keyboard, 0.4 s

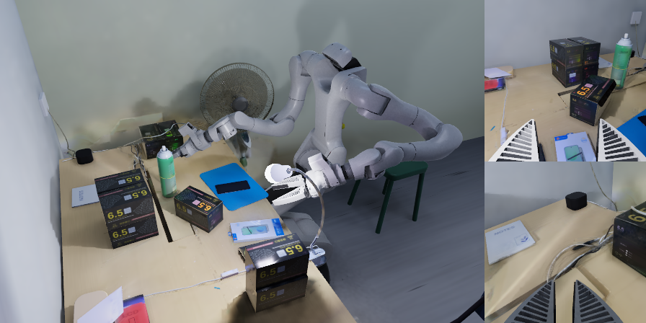R -355 980 1451, -84 53 6, 17 16 97, 23. L 120 849 1038, -91 41 3, 3 0 100, 75. Camera 1062, 0 56 83, 100 0 0

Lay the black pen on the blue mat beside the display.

R> a60 f25 w29 i8 e6 l5
